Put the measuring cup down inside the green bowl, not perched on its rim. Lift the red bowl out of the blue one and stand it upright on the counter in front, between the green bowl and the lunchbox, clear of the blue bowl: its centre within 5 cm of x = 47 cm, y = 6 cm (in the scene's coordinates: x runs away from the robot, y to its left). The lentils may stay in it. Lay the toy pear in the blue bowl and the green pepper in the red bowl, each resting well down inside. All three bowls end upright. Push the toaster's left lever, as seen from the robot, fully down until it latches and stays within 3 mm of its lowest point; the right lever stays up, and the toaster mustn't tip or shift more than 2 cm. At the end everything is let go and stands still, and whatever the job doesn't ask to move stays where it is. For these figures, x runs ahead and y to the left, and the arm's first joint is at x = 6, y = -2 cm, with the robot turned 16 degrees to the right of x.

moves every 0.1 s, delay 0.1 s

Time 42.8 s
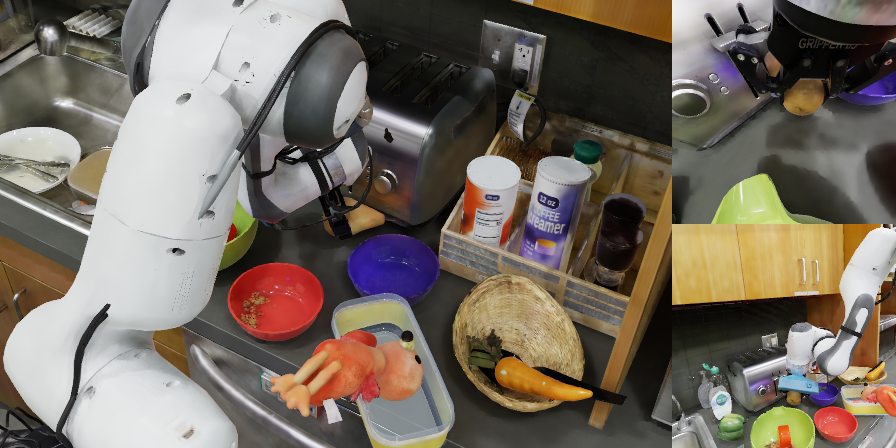C542 R504737512523595523477482596059e482600412

R499463485
R498476486
R498488488
R498496490
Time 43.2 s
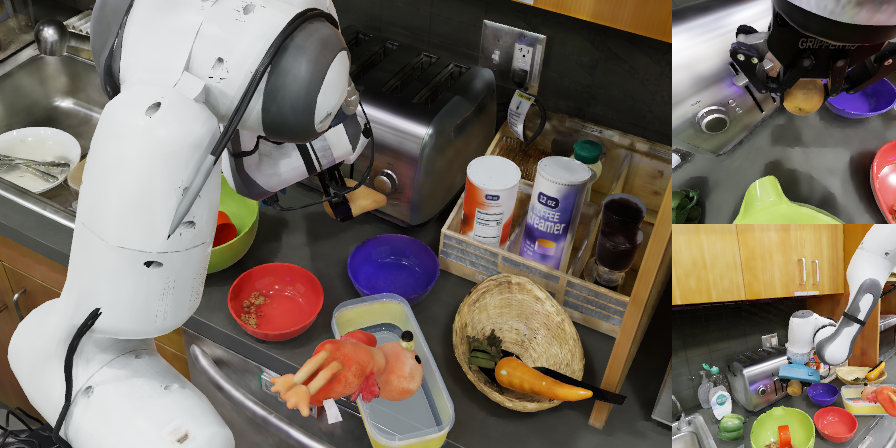C542 R504727510524594523476482596059e478594406

R498500493
R499500495
R499500496
R499499498
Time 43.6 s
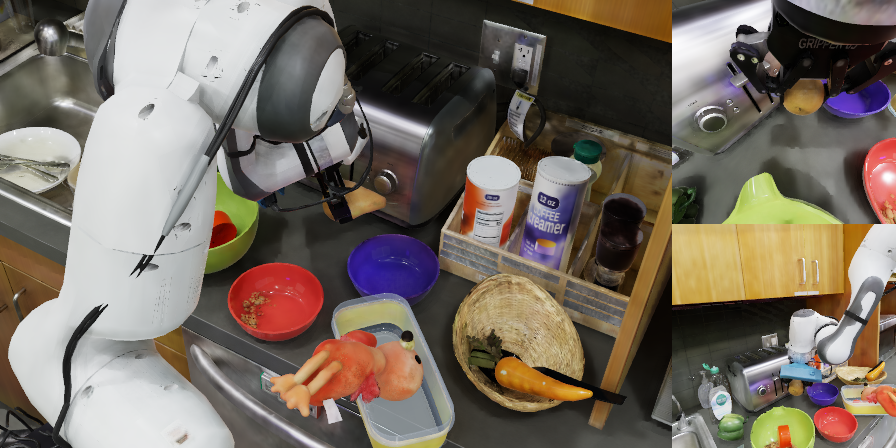C542 R504727508524594522477483596059e477594405

R499499498
R500498499
hold
hold
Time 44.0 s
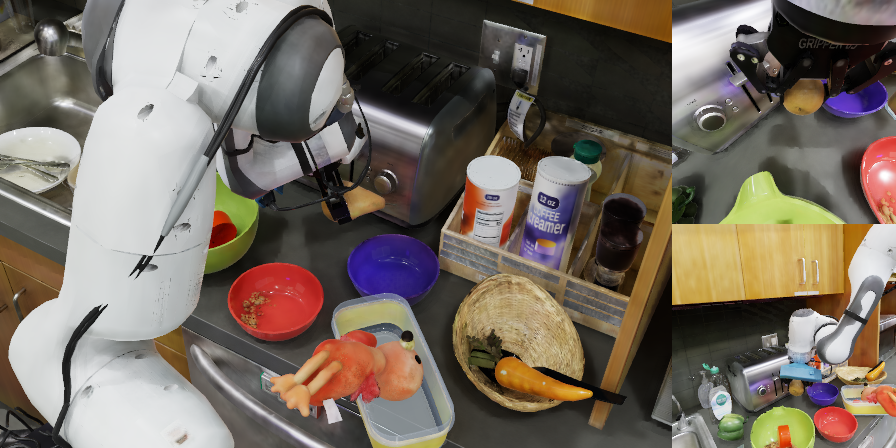C542 R503726508524595521477484596059e477593405

hold
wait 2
R502496495500494500490
R505491490499487501490
R512488478499477502490
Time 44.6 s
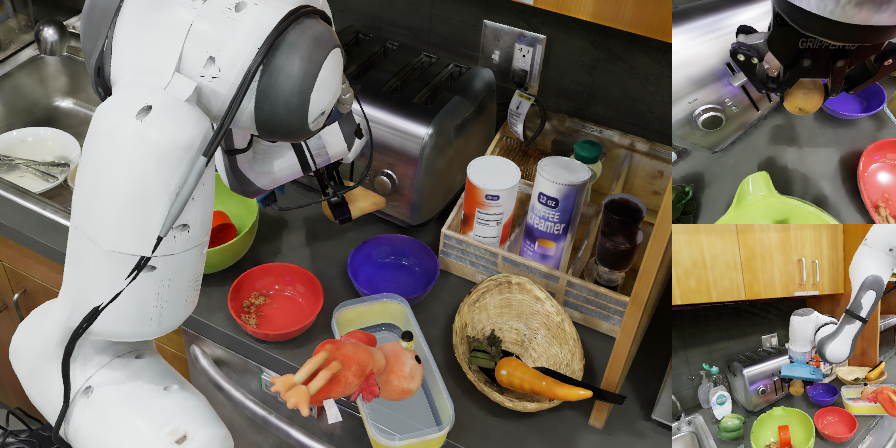C542 R504726507524595521474485595059e477593404

R517487471500471502490
R516490474501476501490
R517493472502474500490
R511495479503478500490
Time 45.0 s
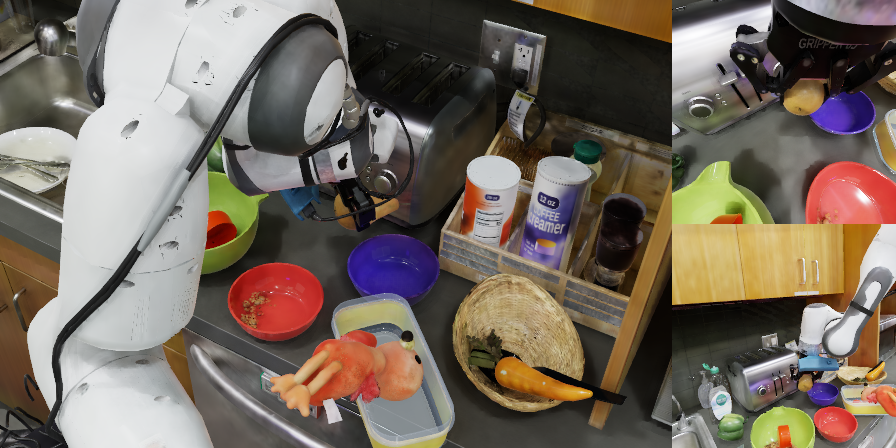C542 R509723499516596523452487587059e478590397

R512496478503475500490
R512495481504478500490
R516498477505474499490
R515499483505478499490
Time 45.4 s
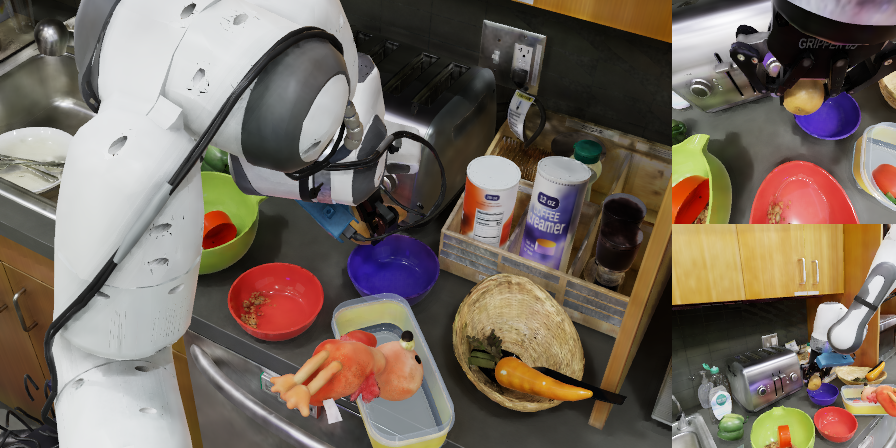C542 R512723491507596525432486572059e479588391

R520502477506473498490
R516501486506479498490
R515511492507481499490
R514522498508483500490
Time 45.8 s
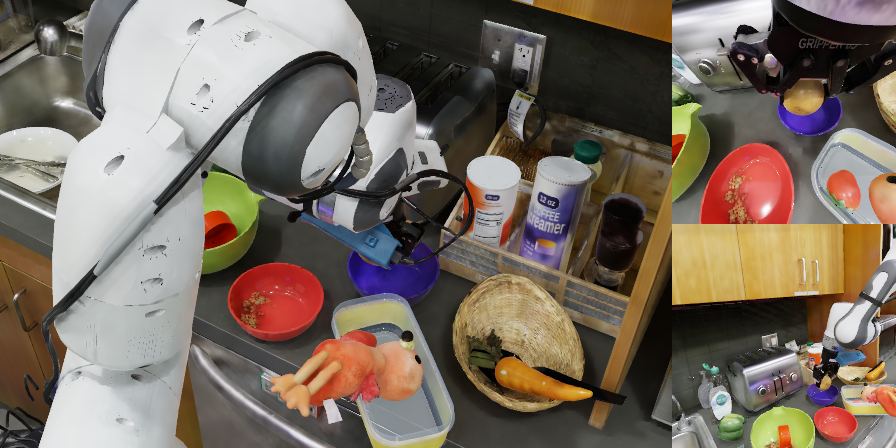C542 R517725481502596527417487553059e482588385

R509529506507488500490
R507533510507493500490
R504530512506496500490
R501524513505498500490
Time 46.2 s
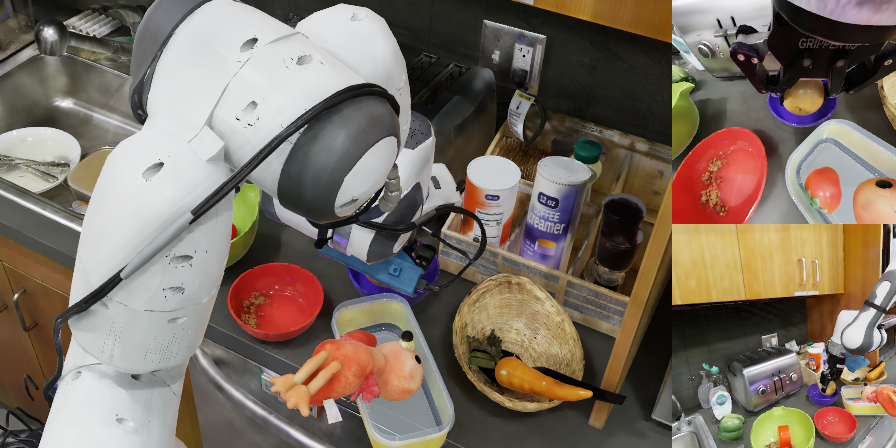C542 R519733477498596529411485543059e489591385

R503514514505499499490
R505506514504500499490
R507501514504500498490
R508499514504500498490
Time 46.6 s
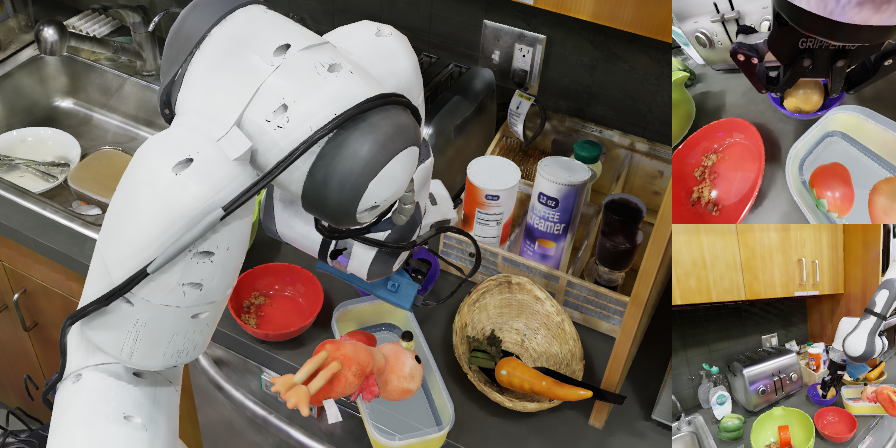C542 R517738477496595530411484542059e493594387

R508499514504500498490
R508499513504500498490
R507500511503501499490
R504501509
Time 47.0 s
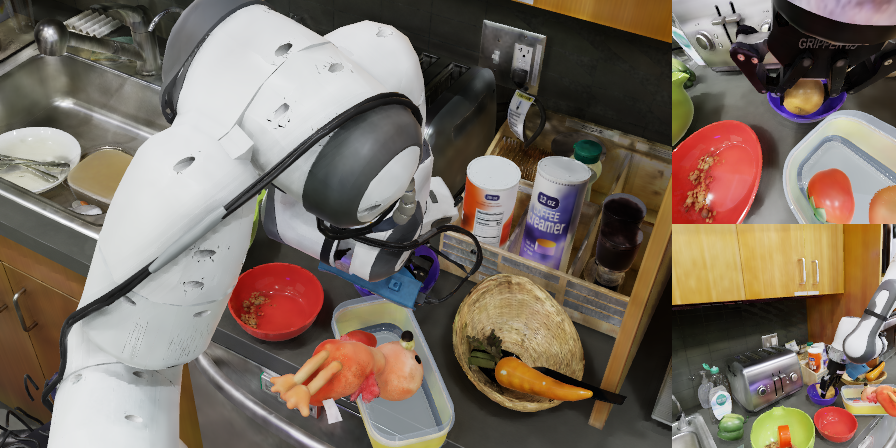C542 R518737479498595531410485541059e494594388

R502501506
R500501503
hold
hold
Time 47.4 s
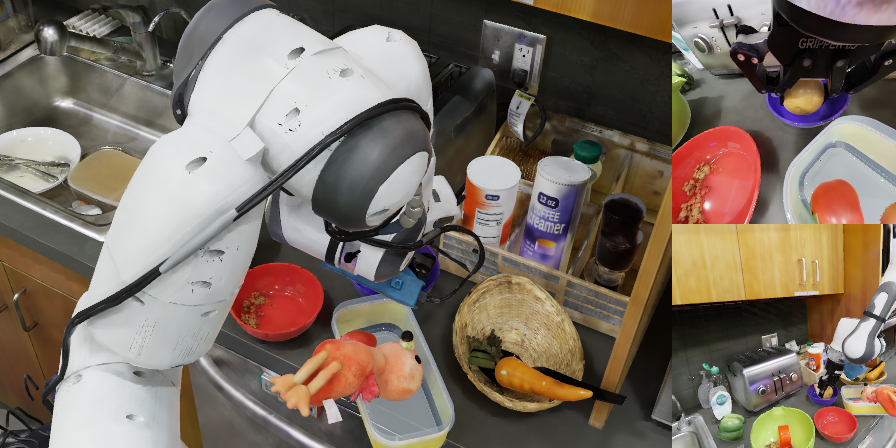C542 R519738481498594533410484541059e495596388

hold
hold
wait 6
R500499499500500500528
R500498499500500500528
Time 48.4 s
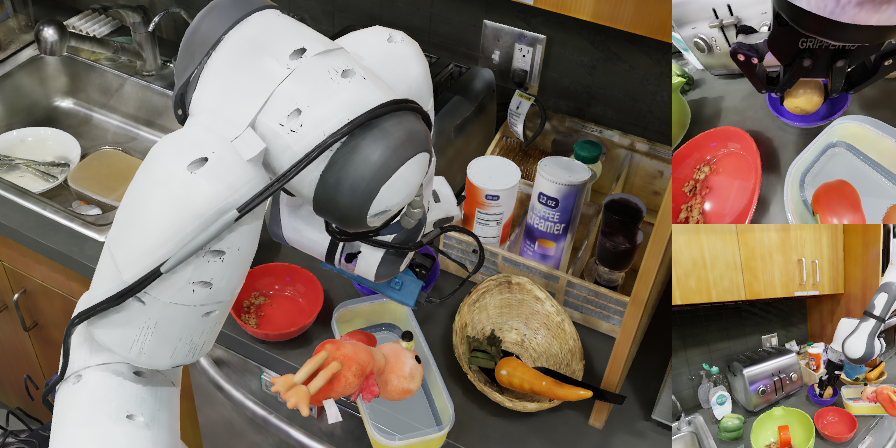C542 R519738481498594533411483541059e495596388

R500498499500500500528
R500498499500500500520
R500490496500500500511
R500483493
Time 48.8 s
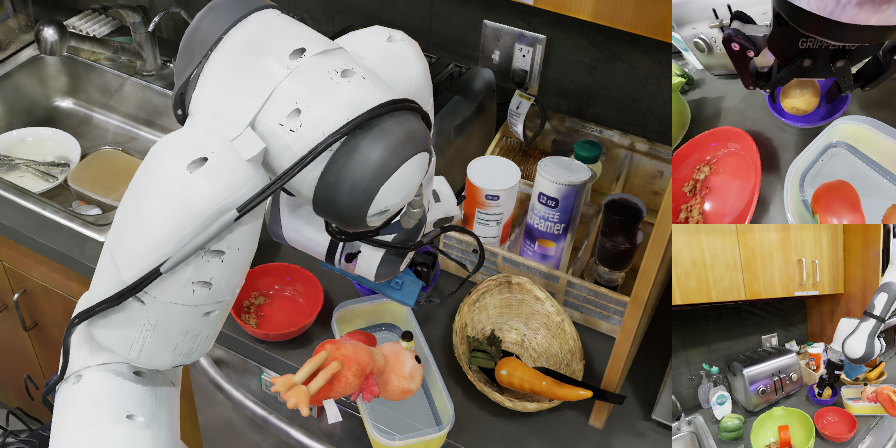C542 R519738481498594533411483541085e495595388

R500476489499499500500
R499474483498498500500
R487470486496494498500
R474468491495490497500
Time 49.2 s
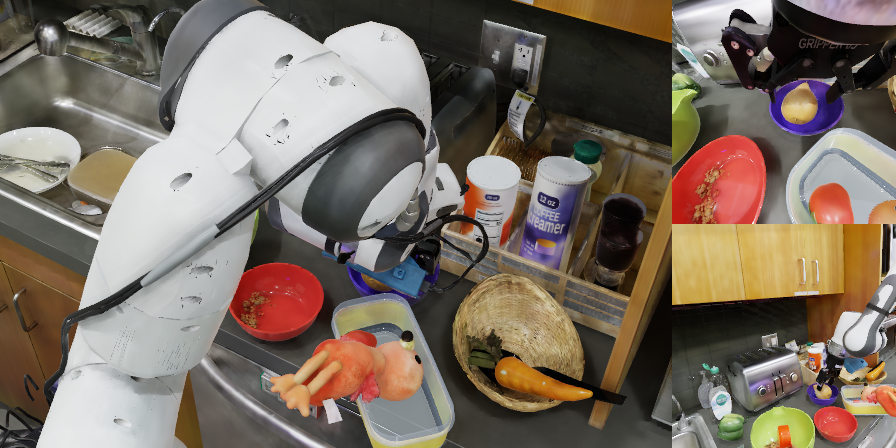C542 R520730481498593536410483541087e493593383

R452473506494485495500
R436480517493481493500
R425489528492478492500
R423493534493477492500
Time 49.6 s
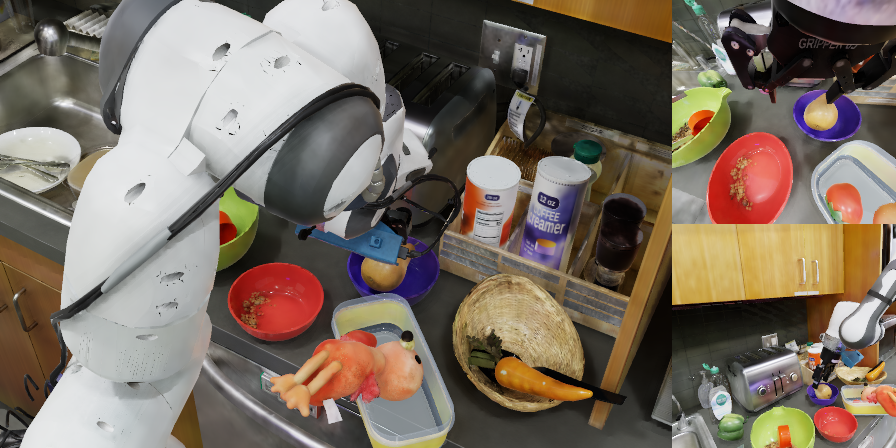C542 R506722485497594533405487527087e484588381

R425494542493478492500
R431493550494478492500
R438492558494478492500
R441493563495478494500
